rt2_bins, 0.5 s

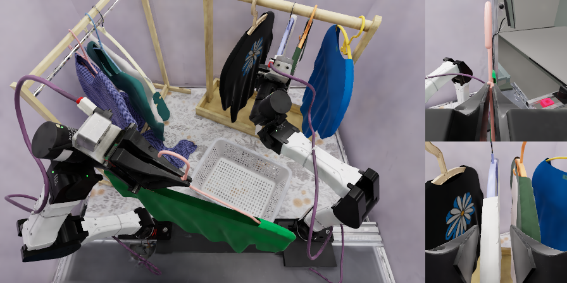R 387 -147 462, 91 -33 23, -33 -94 -5, 41. L -30 87 607, -32 -89 31, -94 34 -1, 5. Camera -177 31 961, 52 2 -85, 2 -100 -1

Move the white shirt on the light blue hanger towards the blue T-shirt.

0 137 123 122 128 130 126 139 128 128 128 128 128 128 255
